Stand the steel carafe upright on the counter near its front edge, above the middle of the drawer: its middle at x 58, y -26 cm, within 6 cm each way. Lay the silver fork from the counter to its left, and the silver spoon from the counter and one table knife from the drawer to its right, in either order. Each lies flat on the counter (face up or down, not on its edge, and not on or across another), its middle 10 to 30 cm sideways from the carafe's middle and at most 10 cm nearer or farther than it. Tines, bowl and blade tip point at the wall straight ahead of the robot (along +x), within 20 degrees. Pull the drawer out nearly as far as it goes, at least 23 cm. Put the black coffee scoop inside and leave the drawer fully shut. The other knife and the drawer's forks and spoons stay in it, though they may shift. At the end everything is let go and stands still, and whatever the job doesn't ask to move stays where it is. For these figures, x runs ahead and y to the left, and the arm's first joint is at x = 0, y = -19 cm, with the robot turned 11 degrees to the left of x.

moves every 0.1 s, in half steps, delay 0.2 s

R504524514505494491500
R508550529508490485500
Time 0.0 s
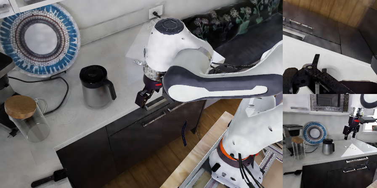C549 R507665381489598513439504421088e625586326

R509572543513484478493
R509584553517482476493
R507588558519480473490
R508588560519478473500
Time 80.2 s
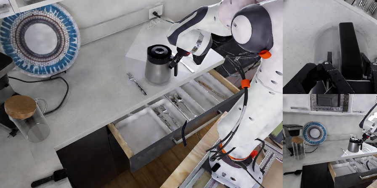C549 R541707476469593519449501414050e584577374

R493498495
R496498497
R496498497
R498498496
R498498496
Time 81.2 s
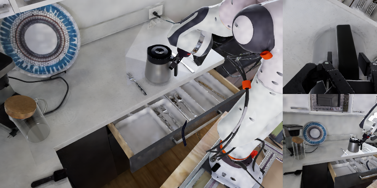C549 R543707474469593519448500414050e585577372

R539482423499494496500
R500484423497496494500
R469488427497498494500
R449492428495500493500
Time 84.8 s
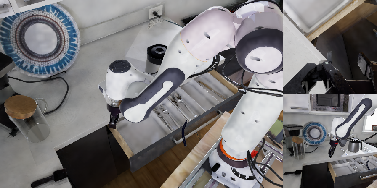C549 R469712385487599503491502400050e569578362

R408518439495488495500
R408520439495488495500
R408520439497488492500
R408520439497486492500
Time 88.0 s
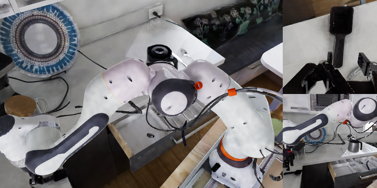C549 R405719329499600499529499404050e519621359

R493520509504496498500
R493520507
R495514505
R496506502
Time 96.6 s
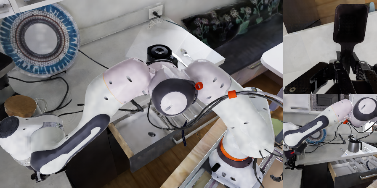C549 R408722335500600503530503405021e520619360

R589508549494508503490
R586504546494508503490
R584500544493508505490
R582496542493508505490
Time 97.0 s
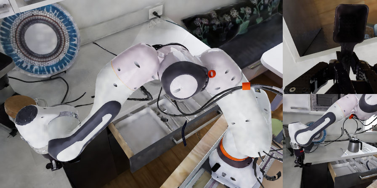C549 R420723346502600503527502404021e527609366

R582496544493506505490
R580496544495506505490
R578496543495504505490
R574494541495504507490
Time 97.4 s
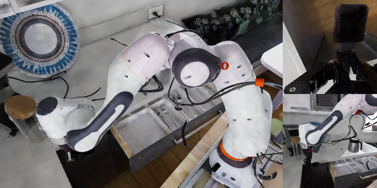C549 R433725355503600503523502403021e534601369

R572494541495504507490
R570494542495504507490
R568494544495504507490
R566494544495504509490
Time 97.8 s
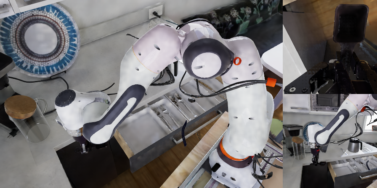C549 R445726364504600503519502402021e542594371

R564492546495502509490
R564492546495502509490
R562496547495502509490
R562498545495502509490
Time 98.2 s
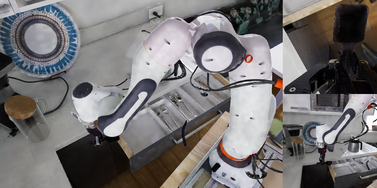C549 R457727372504600502516501401021e549589372

R560504545497500508490
R558508545497498508490
R556514545497494508490
R554518544497492508490
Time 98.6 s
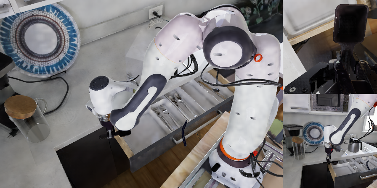C549 R469729381504600501514500401021e555586372

R552522544499490508490
R550526542499490508490
R548530542499488508490
R546534545499486510490
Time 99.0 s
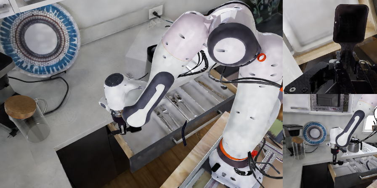C549 R481733388505600500516499401021e559584373

R542540545499486510490
R538548546501486510490
R529558541501486508490
R523570535499488508490
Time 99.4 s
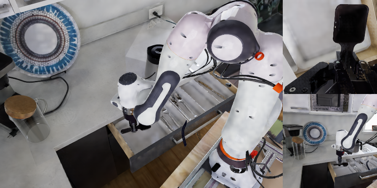C549 R492739395504600500520499402021e560584376

R512582529499488508490
R503592526497490508490
R492600519499492506490
R481598512499494506490
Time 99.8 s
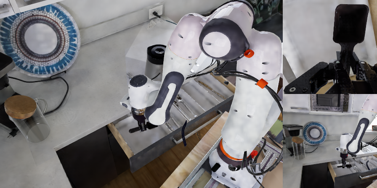C549 R501748401503600501524500403021e558587381

R471580508499496506490
R463572507499496506490
R461562509501498508490
R461556511501498508490
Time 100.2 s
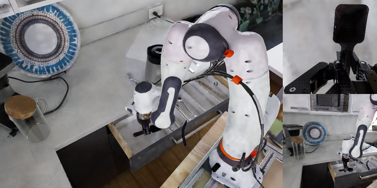C549 R505759402504600500526499403021e551594387

R463552509501498506490
R463546507501498506490
R463538507501498506490
R463534507501498508490
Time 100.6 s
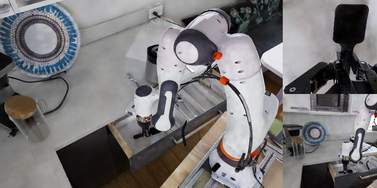C549 R505766403503600499526498404021e546599389

R464532505501498508490
R464530505501498506490
R464530505501498506490
R464532505501500506490
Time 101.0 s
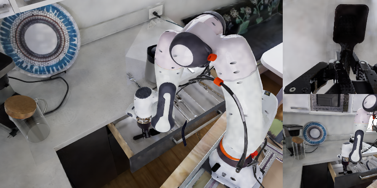C549 R505769403503600499526499404021e543602390

R464526505501500506490
R466524502501498506490
R466518502501498506490
R466516502501498508490
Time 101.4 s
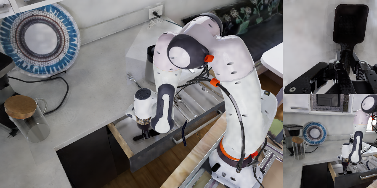C549 R505771403504600499526498403021e542604390

R466514504501498508490
R466514504501498508490
R472514504
R482512502
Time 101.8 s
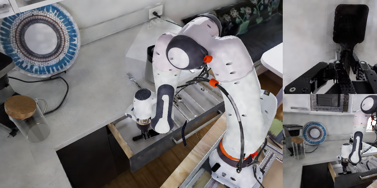C549 R503771403502600500527499404021e541605391

R490508501
R496502501
hold
R502496500
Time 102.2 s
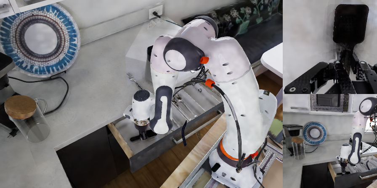C549 R500773403500600500527500404021e539607391

R502494500
R504494499
R504494499
R504494499
R504494498
R504494498
R504494498
R504494498
R504496498
R502496498
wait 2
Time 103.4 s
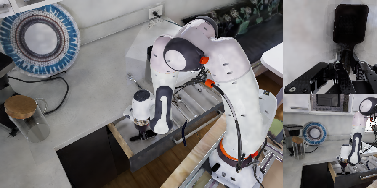C549 R500773403500600500527500404021e539607391

hold
hold
hold
R500502500500500498521
R500502500500500498521
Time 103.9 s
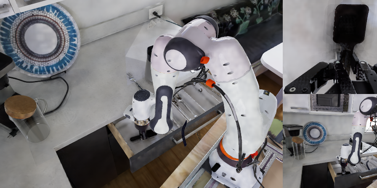C549 R501773403500600500527500404021e539606391

R500502500500500498521
R500502500500500498513
hold
hold
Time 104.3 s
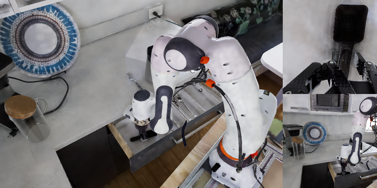C549 R501773403500600500527500404040e539606391

hold
hold
hold
hold
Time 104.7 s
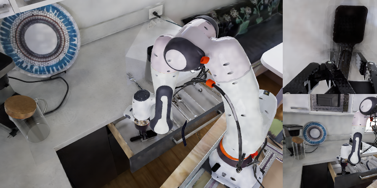C549 R501773403500600500527500404042e539606391

R496500502
hold
R500458498
R501414496502498500500
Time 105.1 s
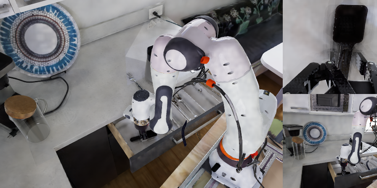C549 R501773403501600500527500404042e540606391

R505378475505490495488
R515354458511480489488
R528358432518468484475
R533370413522460481484
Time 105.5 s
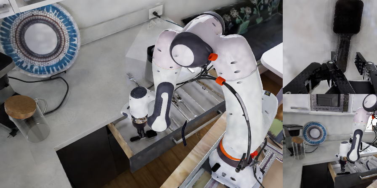C549 R498765402502600501529500404034e544600388

R541396406526462483475
R543420406526470485484
R544438414527476489492
R548458419529486490500
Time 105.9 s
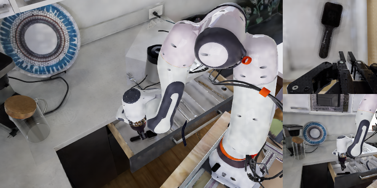C549 R501747391511599513546506411007e554587373

R551472421531494494500
R551482421532498496500
R550500419536500497490
R550512419538502499497
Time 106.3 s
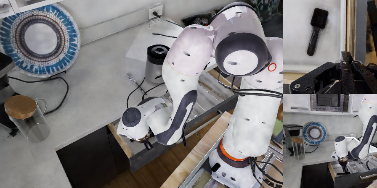C549 R506741378516594529553517417003e559582362

R542520430534502500498
R528550452529500504500
R515580476527500509500
R505592491523502509500
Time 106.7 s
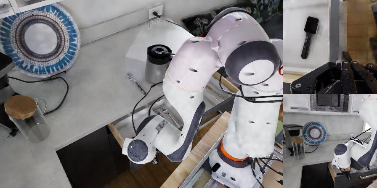C549 R513741367517587547552533421000e557582356

R493592505519502508500
R484584516515502506500
R477564525511502505500
R475546527508500503500
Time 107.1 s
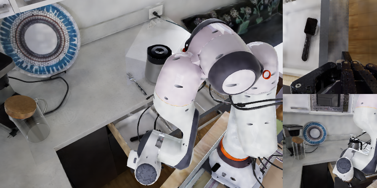C549 R515749366512581558549546426000e547588353

R475532529506500503500
R475524529504498503500
R469522542509498505500
R459522558511498507500
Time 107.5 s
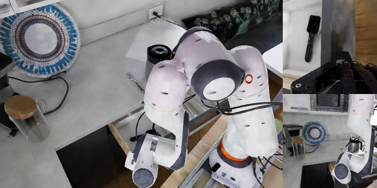C549 R511754370510578562547551428000e540593354

R449526575515498508500
R442530586517498510500
R439532588519498510500
R439534590519498510500
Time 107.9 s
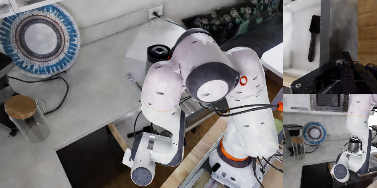C549 R507755377507574566544557431000e538595354

R441536588519498510500
R442538586519496510500
R442538586519496510500
R443538588519496510500
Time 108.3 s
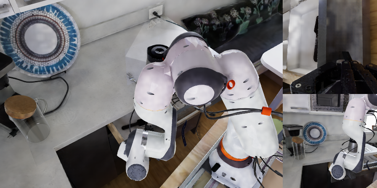C549 R498756390502568574540567437000e533600356

R444538586519498510500
R443538588522498511500
R443540588522498511500
R446540585521496509500
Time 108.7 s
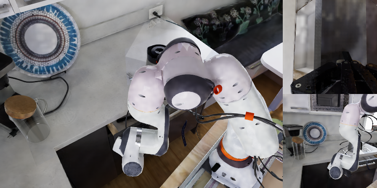C549 R490757402498560580535576445000e528606357

R460538564515496504500
R467536555510496503500
R472534548508498501500
R479530541506498501500
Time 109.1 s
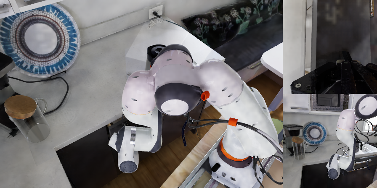C549 R482759413494551586530583453000e523612358

R480528537
R484528534
R489528526499496496500
R491528523499496494500
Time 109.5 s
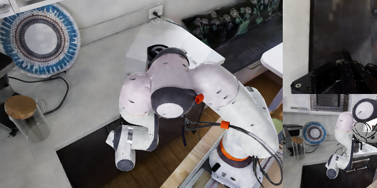C549 R478760418494548588527585456000e521616358

R493528523497496494500
R494526519497496494500
R495526521497496494500
R495526521497496492500
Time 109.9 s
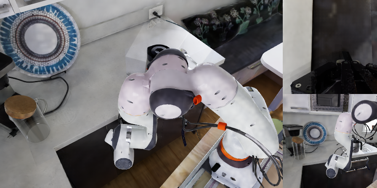C549 R477760420493546588526586457000e521617359

R493526523497494492500
R493526525497494492500
R495526521495494493500
R496526519495496493500
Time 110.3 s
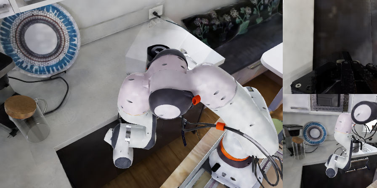C549 R476760421493546589526587457000e520618359

R500526514495496493500
R502526512495496491500
R502526512495496491500
R502526512495496491500
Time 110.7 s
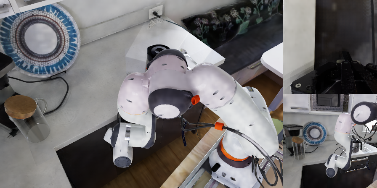C549 R475760422493546589526587458000e520618360

R502526512495496493500
R502526512495496495500
R502524512495498495500
R502524512495498495500
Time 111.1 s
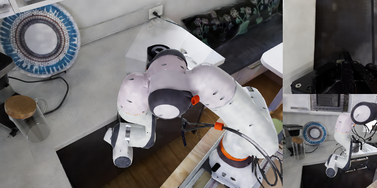C549 R475760422493546589527586458000e520618360

R502524512495498495500
R502520512495498495500
R499514510
R497508510
R497504508
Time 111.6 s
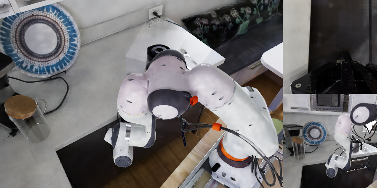C549 R476762423493547588529585456000e520619360

R497502508
R497500508
R497500508
R506494485
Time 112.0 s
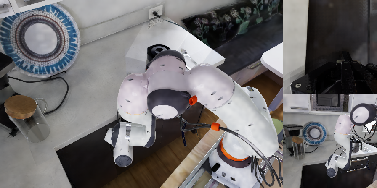C549 R476763423493548587530585456000e520620360

R515488462
R523478443500500500519
R532466421500500500519
R539448408502500500540
R549428405502502500540
R553414411502504502540
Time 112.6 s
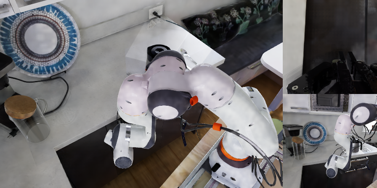C549 R475763419492549587531584455017e520619359

R556406416502504500540
R553422437502504500540
R549442456504504498540
R545460470504504498531
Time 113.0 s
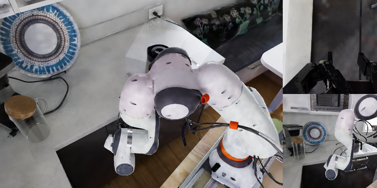C549 R477756409491549587530584455053e523613355

R543472476504504498522
R539478477504504498513
R537478477
R531478478
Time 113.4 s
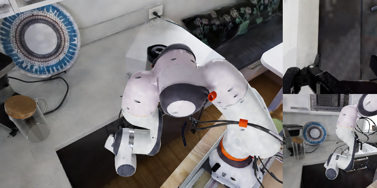C549 R478753408491549587530584455087e526609354

R522482481
R511488489
R504494498
hold
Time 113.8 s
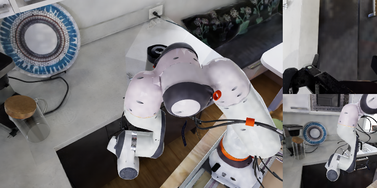C549 R482750405493548588530585456088e527607353

R497504504
R497508504
R497508504
R497508504
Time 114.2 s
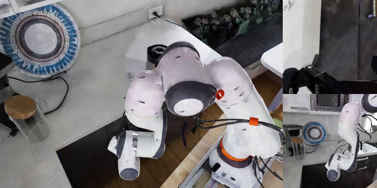C549 R483749404493548588530585456088e528605353

R497508504
R497508504
R496508502
R496508501
R496506501
R496506499
R496504499
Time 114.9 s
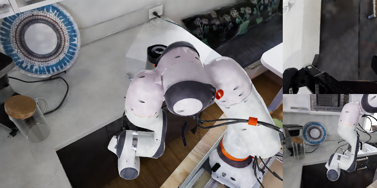C549 R483749405493548588530585456088e528606353

hold
hold
hold
hold
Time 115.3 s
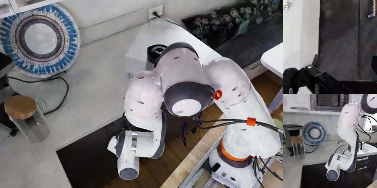C549 R483750405493548588530585456088e527606353

hold
hold
hold
hold
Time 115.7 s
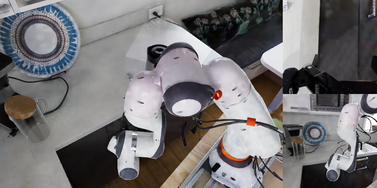C549 R483750405493548588529585456088e527606353

hold
hold
hold
hold
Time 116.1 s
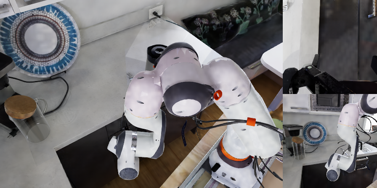C549 R483750405493548588529585456088e527606353

hold
hold
hold
hold
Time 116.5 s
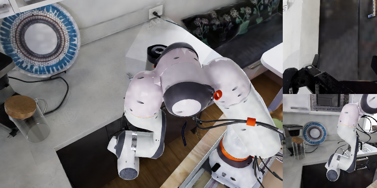C549 R483750405493548588530585456088e527606353

done
